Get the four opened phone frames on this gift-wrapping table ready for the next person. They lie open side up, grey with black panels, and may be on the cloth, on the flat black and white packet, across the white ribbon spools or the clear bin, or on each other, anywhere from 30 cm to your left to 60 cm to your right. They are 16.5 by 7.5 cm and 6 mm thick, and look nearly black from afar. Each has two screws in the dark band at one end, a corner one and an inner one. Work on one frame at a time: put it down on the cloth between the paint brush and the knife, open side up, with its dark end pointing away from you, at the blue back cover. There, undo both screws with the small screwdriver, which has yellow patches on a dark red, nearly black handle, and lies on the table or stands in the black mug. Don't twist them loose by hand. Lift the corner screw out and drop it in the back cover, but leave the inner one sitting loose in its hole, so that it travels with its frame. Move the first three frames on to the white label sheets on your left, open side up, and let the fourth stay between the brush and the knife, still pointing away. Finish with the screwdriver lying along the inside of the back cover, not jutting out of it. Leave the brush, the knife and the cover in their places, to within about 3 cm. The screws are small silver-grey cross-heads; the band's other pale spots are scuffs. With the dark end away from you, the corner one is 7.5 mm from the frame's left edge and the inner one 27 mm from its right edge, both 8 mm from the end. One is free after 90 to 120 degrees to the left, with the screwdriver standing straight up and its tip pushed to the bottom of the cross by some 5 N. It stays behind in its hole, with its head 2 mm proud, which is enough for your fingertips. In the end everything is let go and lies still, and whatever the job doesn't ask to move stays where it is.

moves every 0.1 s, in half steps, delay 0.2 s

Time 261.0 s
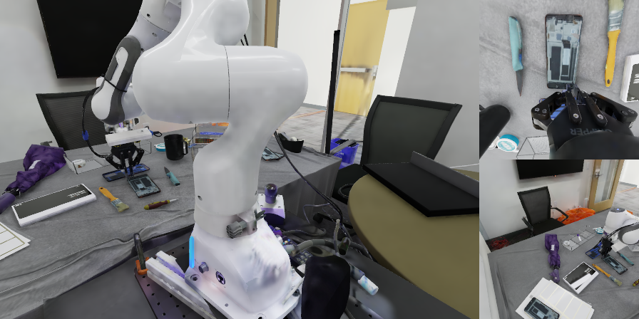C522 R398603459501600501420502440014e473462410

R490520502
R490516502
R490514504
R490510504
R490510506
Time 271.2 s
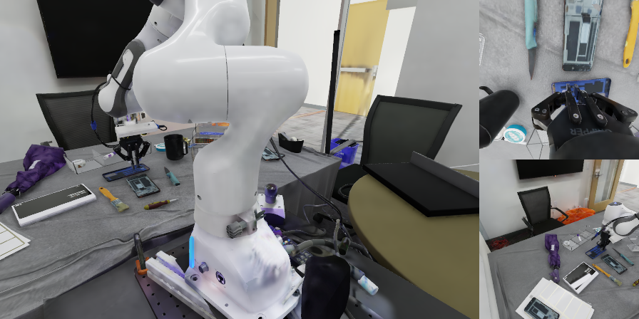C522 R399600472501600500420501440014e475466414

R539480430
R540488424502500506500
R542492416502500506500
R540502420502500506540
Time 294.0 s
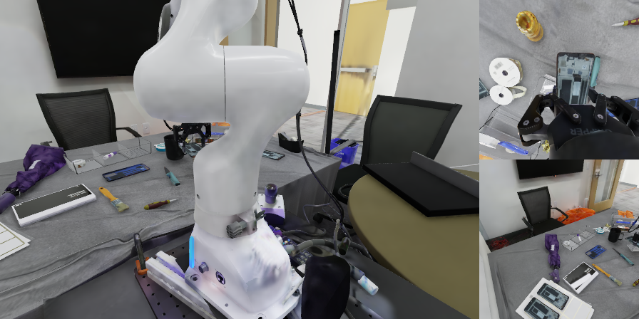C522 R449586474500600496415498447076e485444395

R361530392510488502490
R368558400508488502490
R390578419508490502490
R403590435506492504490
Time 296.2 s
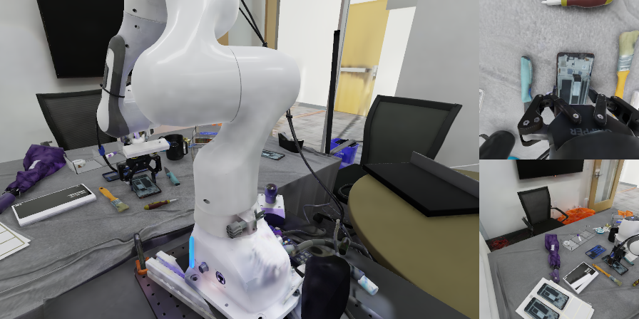C522 R414609447501600499421500439076e465454399

hold
hold
hold
R502498498500500500514
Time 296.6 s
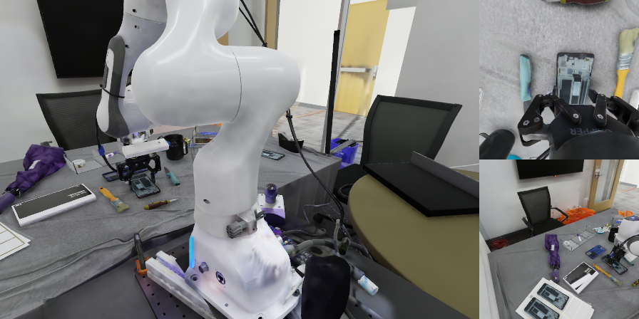C522 R413609448500600500421500439076e465454399

R502498498500500500513
R502484498500500500513
R502472498500500500506
R506452490496492496500
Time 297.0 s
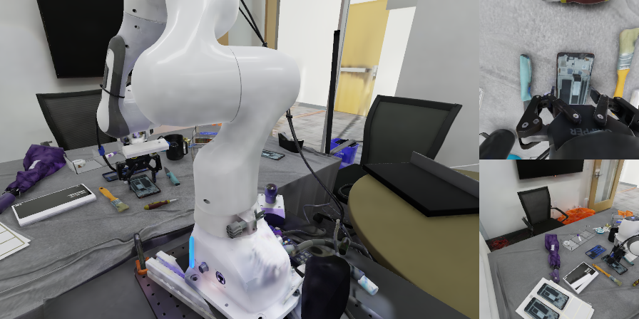C522 R413609448500600500421500439088e465453399

R511434482490482492500
R524432459479460479500
R537434442469440471500
R545438430464420456500
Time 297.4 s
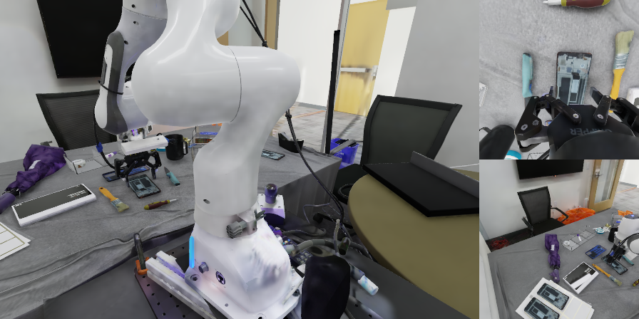C522 R414604446504600498425501434088e466451397

R550444422462406448500
R550454418467400440500
R546464418471396435500
R544474416479396431460
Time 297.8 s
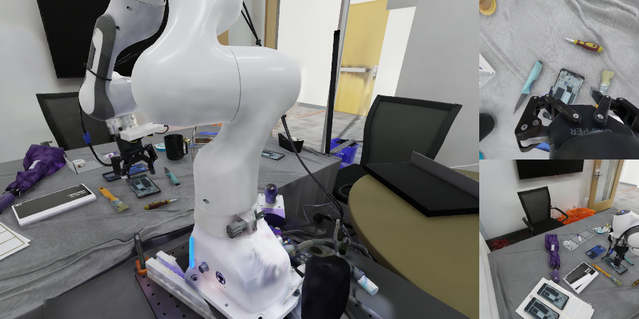C522 R421597436531594489459503409088e464449393

R542484418487396427460
R540492422495400428460
R540498424503402430460
R539498432507414438470
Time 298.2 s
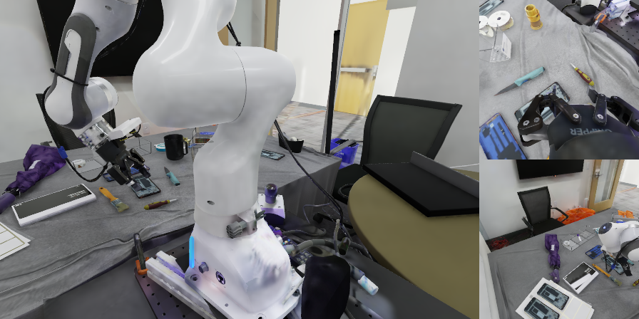C522 R427594424563577511511505401066e455450387

R539496442512424447480
R534498456514442459490
R530502467513456469500
R523508479509474478500
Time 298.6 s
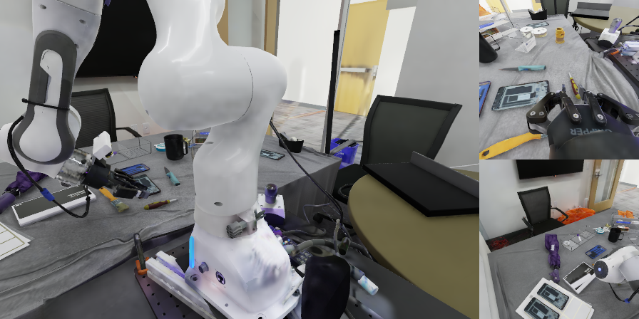C522 R432595414570556545553502415036e445454381

R516514491505486486500
R512508497500494490500
R510502500500498492500
R508496500500500494500
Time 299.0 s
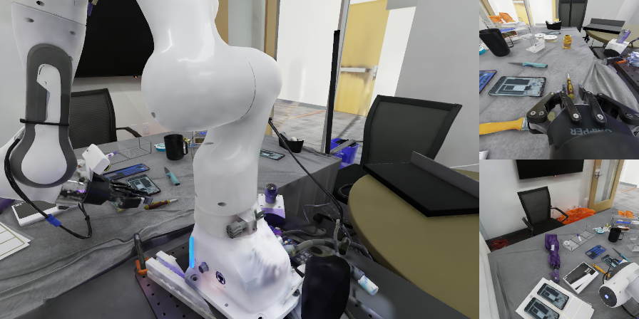C522 R433598411567549556563501422036e440457378

R506492500
R506492500
R506492500
R504494498
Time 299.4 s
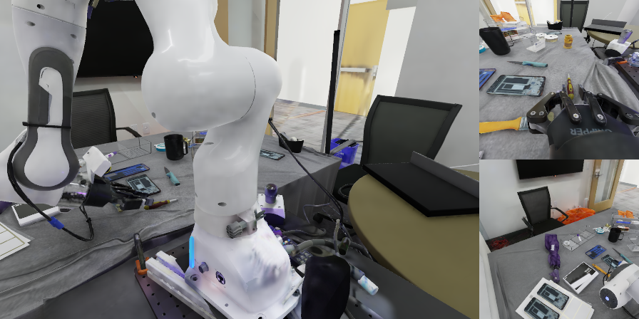C522 R434598411567548556563501423036e440458378

R502496498
R500498496
R500500496
R498500496
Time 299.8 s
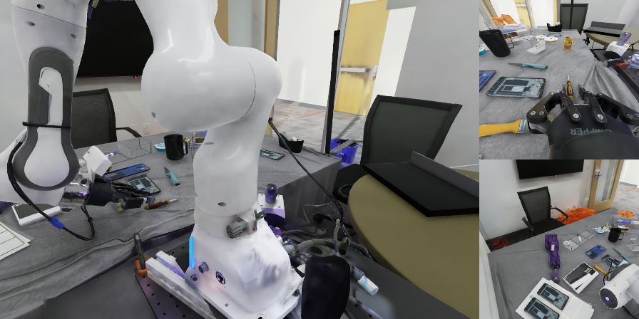C522 R435598412568547556563501423036e440458378

hold
hold
hold
R502502498
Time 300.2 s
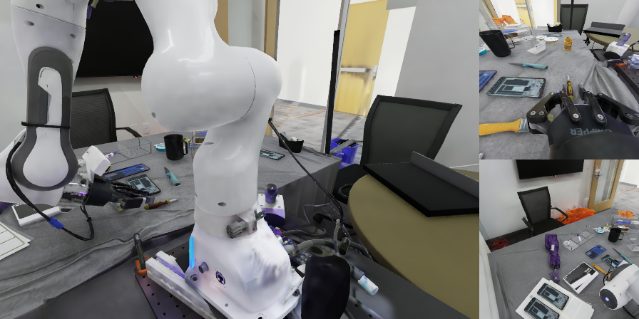C522 R434597412568547557564501423036e440458378

hold
hold
hold
hold
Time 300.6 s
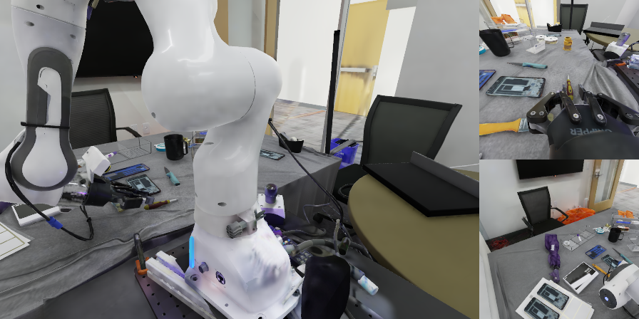C522 R434598411568547556563500422036e440458378

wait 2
R506512504
R512526509
R514534511
R513540515
R507534516
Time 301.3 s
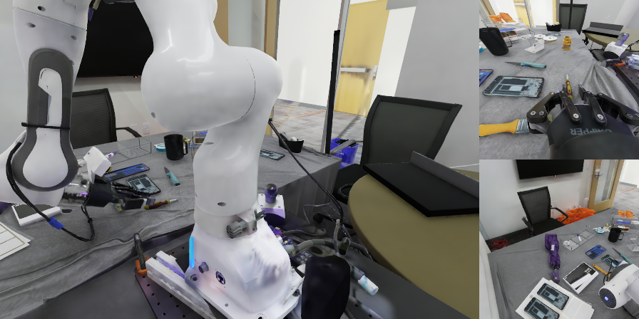C522 R436599411570547555562498422036e439459379

R503528518
R497522516504496506500
R495518516504496506500
R495516514504496508500
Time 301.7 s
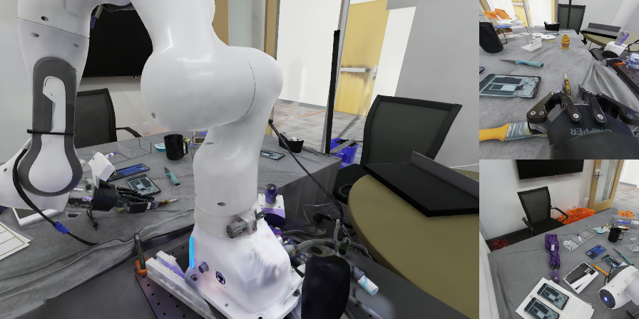C522 R438602412571546554562496421036e438461381

R495514514504496508500
R495514514504496508500
R495516514504496508500
R497516514504496508500
R500516510504498506500
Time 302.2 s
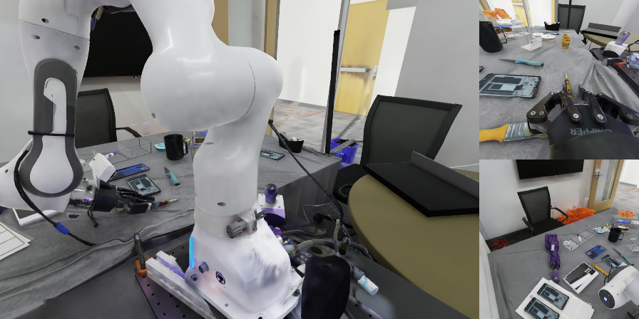C522 R437603412571546554562497422036e438462381

R500512508504498506500
R498510506504498506500
R496510506504498506500
R496508506502498506500
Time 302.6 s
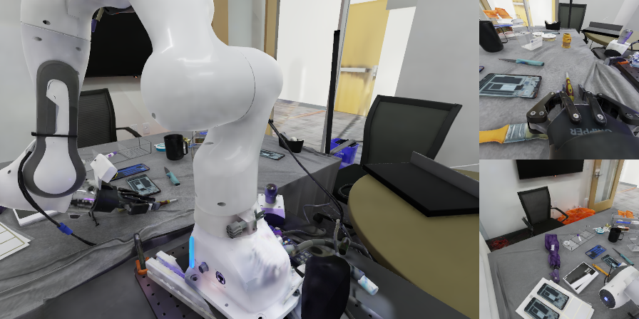C522 R438603413570546554562497422036e438462382

R498508506
R500504504
hold
hold
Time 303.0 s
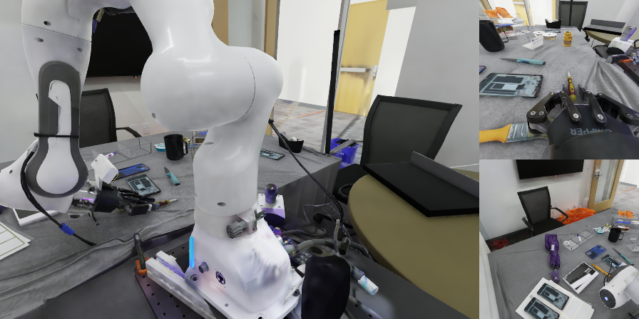C522 R437605414569547555562499422036e438463382

R502498498
R502498496
R502498498
R502498498
hold
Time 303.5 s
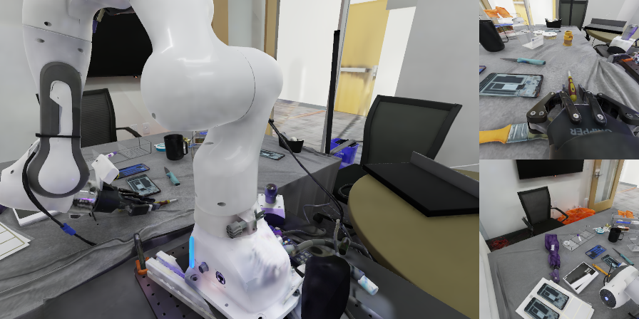C522 R437605414569548555562500422036e438463382

hold
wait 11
R500498500502500500464
R500500500502500500464
R500500500500500500466
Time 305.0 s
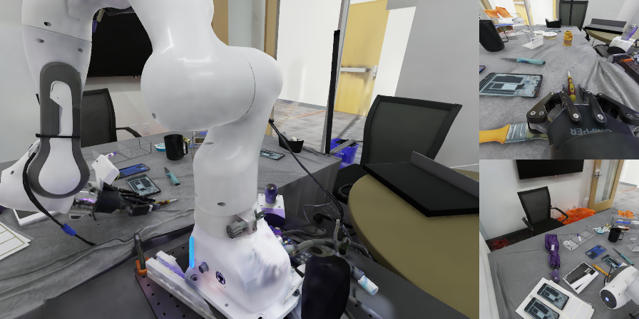C522 R437605414569547555563500422034e437463382

R500500500500500500476
R500500500500500500483
R500500500500500500483
R500500500500500500483
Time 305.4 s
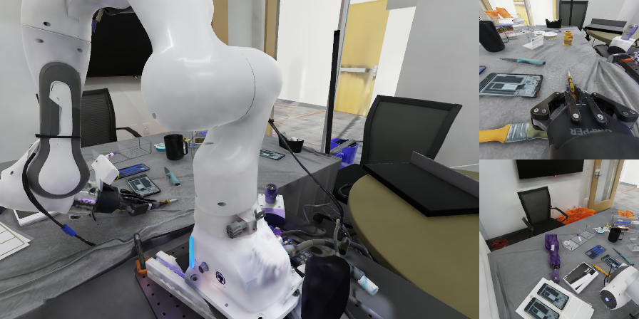C522 R437605414569547555563500422018e438462381

hold
R500486500
R500472500
R494442506496500504490
R487416511492500510490
R464406532475502527490
R448404552458506542490
R430400585441510563490
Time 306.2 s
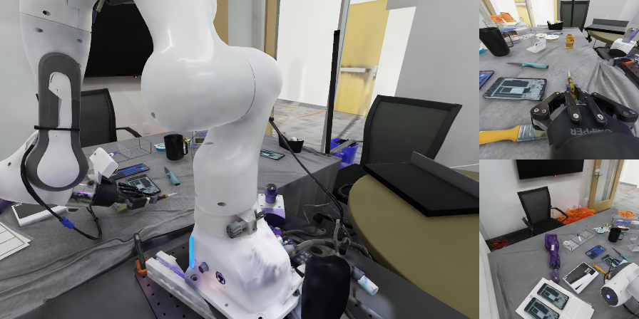C522 R434598416565551556564503423018e444455379

R421396614430510579490
R420400634426510591490
R428412635430508591490
R449440602451502568490
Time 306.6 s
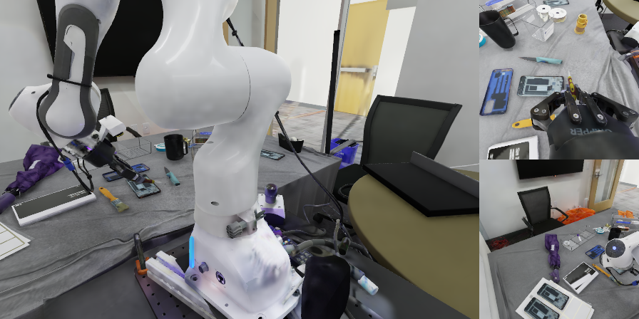C522 R420585431542586530558500419018e462442378

R448464592455500564490
R449488554466498546490
R435488571459500556490
R445496560468500543490
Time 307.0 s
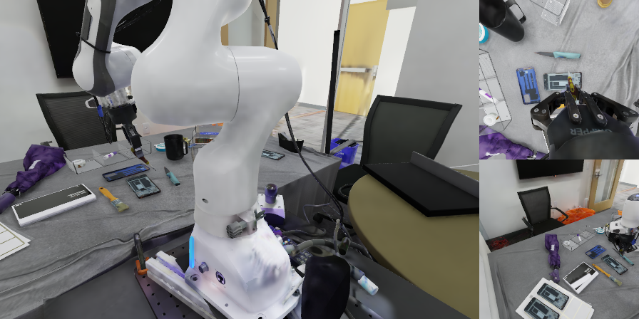C522 R416575446510599507555501416018e476437379

R442500575466500550490
R440506585461500554490
R442526575464498552490
R449542566468498545490
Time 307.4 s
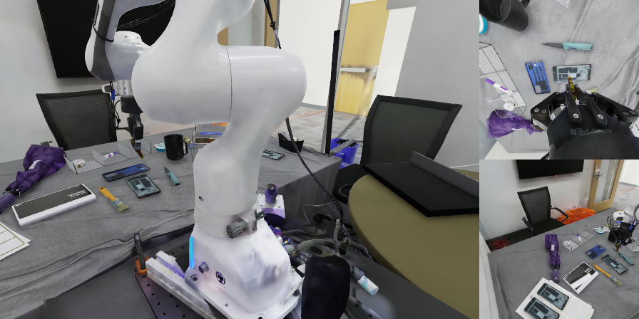C522 R411572455488599494553501415018e479439386

R456550542475496531490
R457546520481496521490
R460528508485496515490
R464512502489496514490
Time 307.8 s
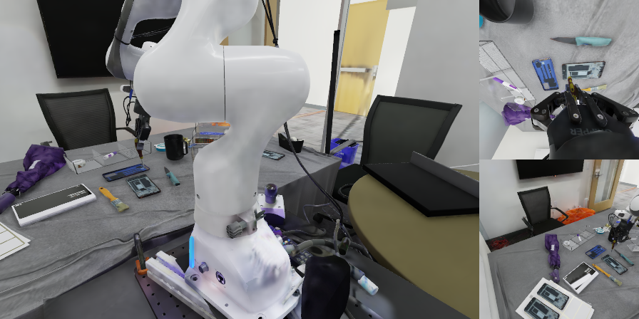C522 R409578463474595485552501415018e482445396

R470500505491496512490
R476496505491498512490
R478498505492498510490
R480500503492498510490e499512516
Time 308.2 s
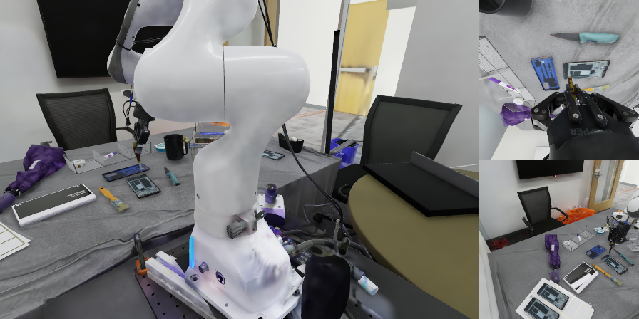C522 R407580463473595483553500415018e482447399

R484502503492498508490
R490502504494498506490
R496504502
hold
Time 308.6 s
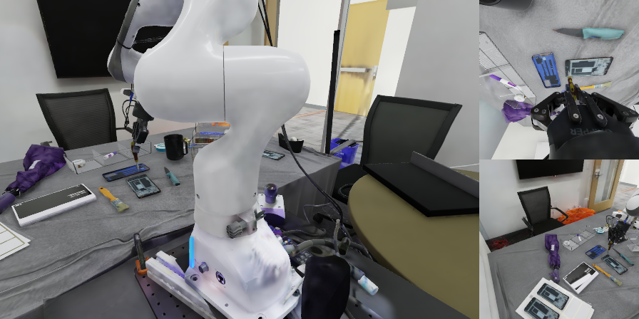C522 R405579463469593480553500415018e482448400

hold
hold
R502496498
R502496498
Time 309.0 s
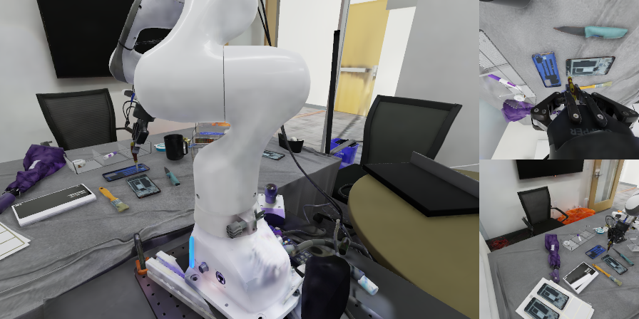C522 R404580464468593479553499415018e482449401

R502496498
R502496498
R502496498
R502496498
R502496498
R502496498
R502496498
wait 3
R502502496
R502504496
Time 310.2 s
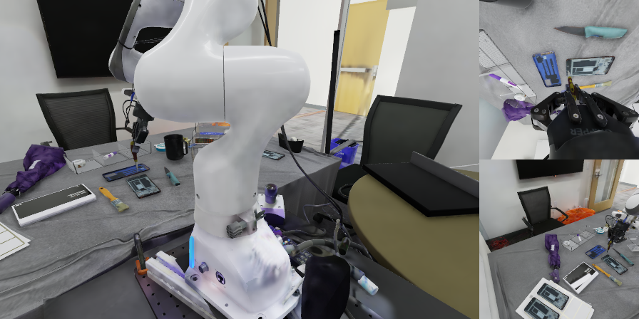C522 R404579464468593479554499416018e482449401

R504504498
R504502498
hold
hold
hold
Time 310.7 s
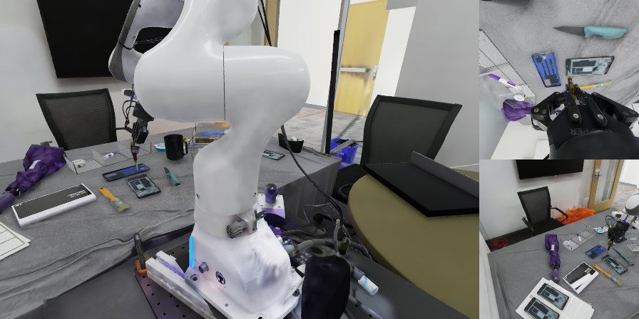C522 R404580464469593479554499416018e482449401

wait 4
R500510502
R502518504
R500522504
R498522504
R496520506
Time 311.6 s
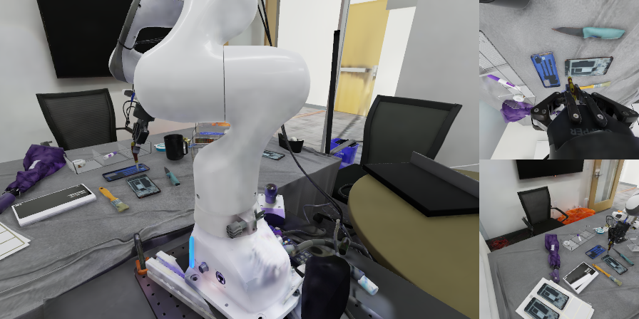C522 R405580463469593479553498415018e482449401

R494518508
R492518510
R492518510
R490518510
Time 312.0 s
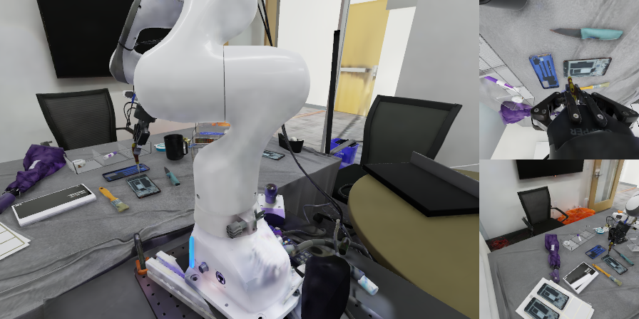C522 R406581463470593479553498415018e482449401

R492516508
R494514508
R494510508
R496506508
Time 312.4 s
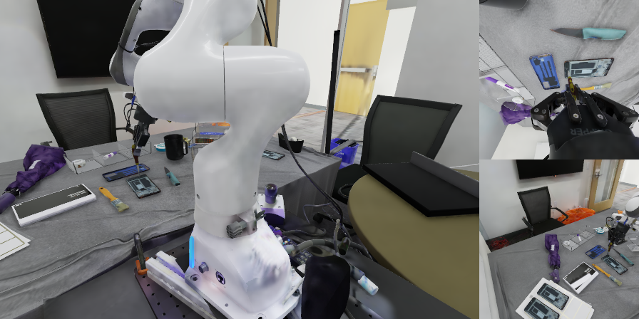C522 R405583463469593479553499415018e482450402

R496504508
R496504508
R496504508
R496504506
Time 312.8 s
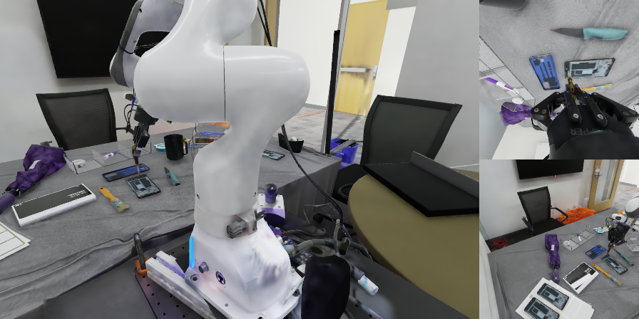C522 R405583463469593480553499415018e482450402

R496504506
R498502506
R498500504
hold
hold
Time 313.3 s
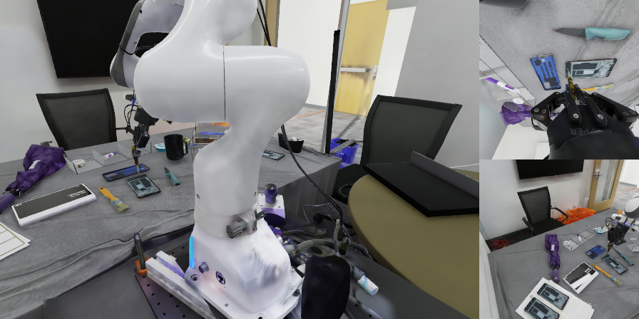C522 R405584464469593480553499415018e481451403

hold
hold
hold
R500500496
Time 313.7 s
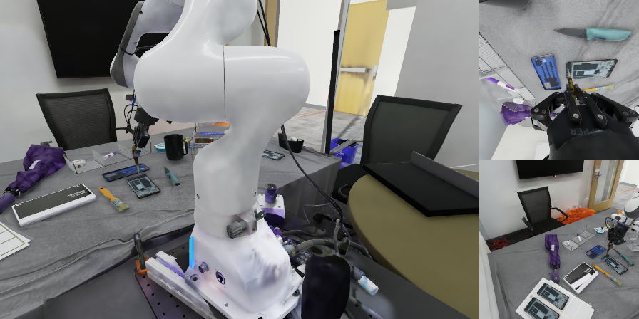C522 R405584464469593480554500416018e481451403

R500500494
R500502494
R502504496
R502504496
R502506496
R502508496
R502508498
R502508496
R502510496
R502508496
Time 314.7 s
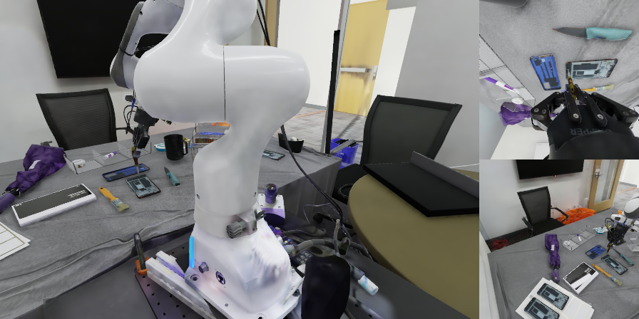C522 R405585464469593479554499416018e481451403

R504508496
R504508496500498500490
R502508496500494500490
R502508496500488500490
R504508496500484500490
R504508496498480500490
R504508496498478500490
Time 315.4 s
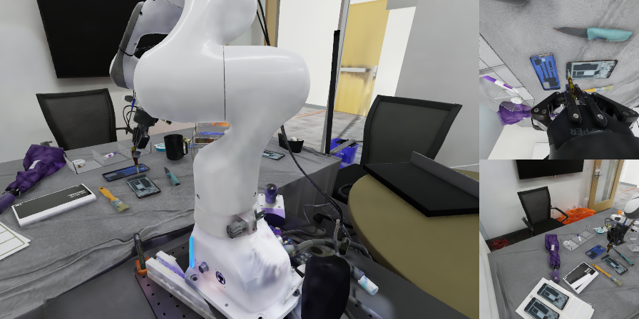C522 R405585463470593479557500418018e481451403

R504508498496482500490
R504508498496488500490
R504508498496494500490
R504508496
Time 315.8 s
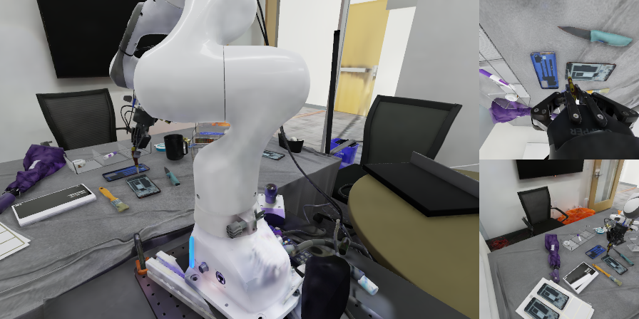C522 R405585463472593477564500423018e481452404

R504508496
R504508496
R504508496
R504508496
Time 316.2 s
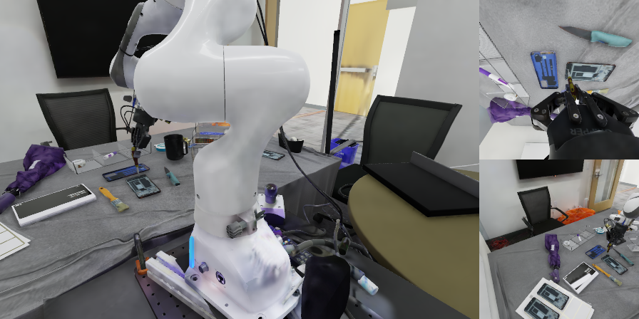C522 R405585463472593477564500423018e481452404

R504508496
R504508496
R504508496
R504506496498494500490
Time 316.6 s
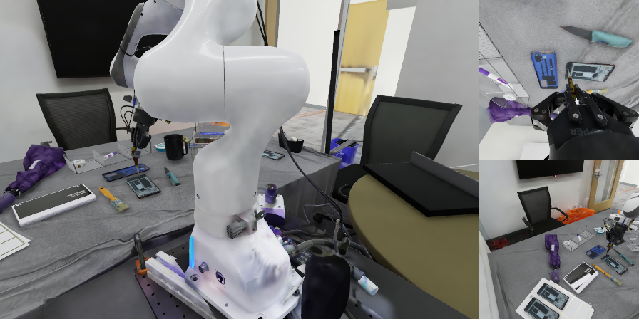C522 R404585463472593476565500424018e481453405

R502506496498488500490
R502508498498478500490
R502508498498470500490
R500508498498460500490
R500508498498454500490
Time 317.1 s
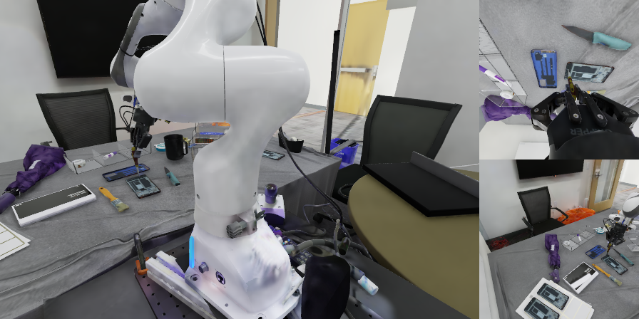C522 R405585463474593473571500430018e481454406

R498508498498450500490
R498508498498448500490
R498508498500446500490
R496508498500446500490
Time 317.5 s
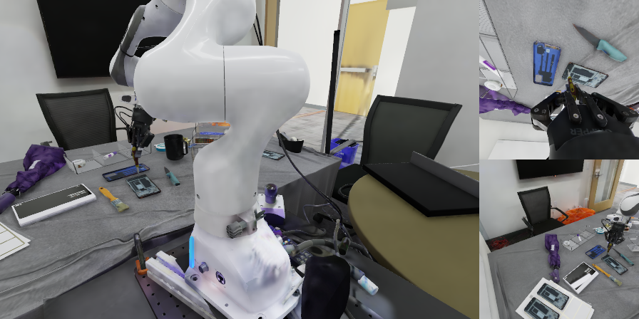C522 R405585463482593468586500449018e480457408

R496508496498446500490
R496508496498446500490
R496508498498446500490
R494508496498446500490
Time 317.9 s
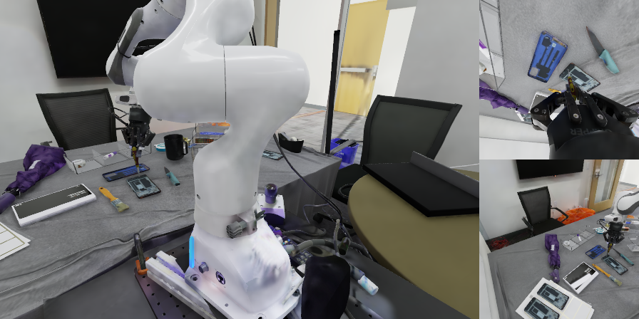C522 R405585463491593464597500475018e478460410

R494508496498446500490
R494508496498446500490
R494508496498446500490
R494508496498444500490
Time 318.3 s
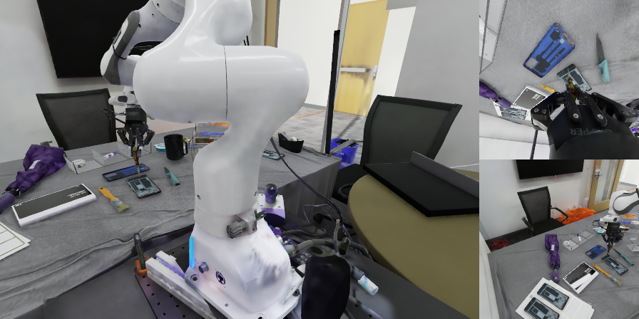C522 R405585463502593463600499503018e476463412

R494508496498450500490
R496508496498454500490
R496508496498464500490e503522516
R496508496498472502490e511522519
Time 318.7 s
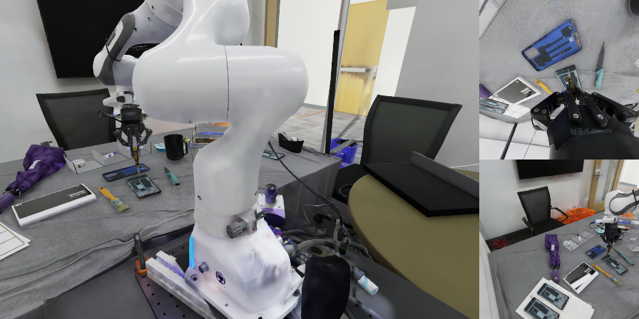C522 R405585463512593465596499529018e474465413

R498504498498482502490
R502502500496492504490
R502498500496496504490
R502494498e525510513
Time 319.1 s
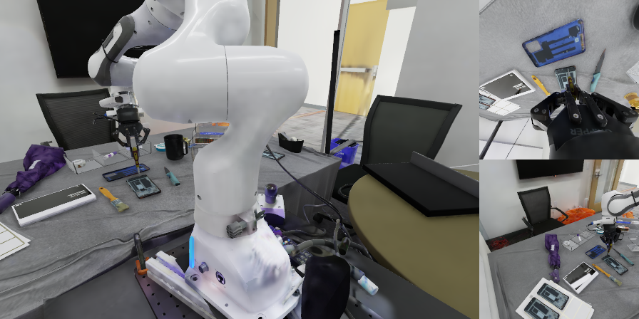C522 R405585464517593467592498540018e474467414

R500490498e527508513
R498486496
R496480496
R494476496
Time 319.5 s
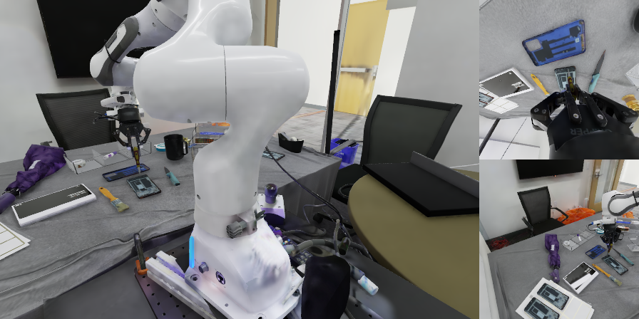C522 R406585464516593466590499543018e476468416

R494474494e522500505
R494472494e524500505
R494476494
R494482494500506500490
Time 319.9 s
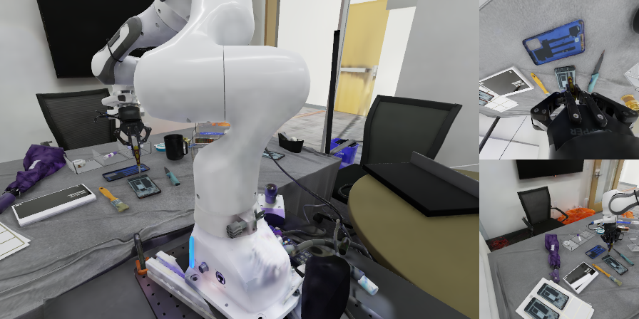C522 R406583464517593466590500543018e478469417

R494486494500506500490
R492488494500506500490e512500503
R492486494
R492486494
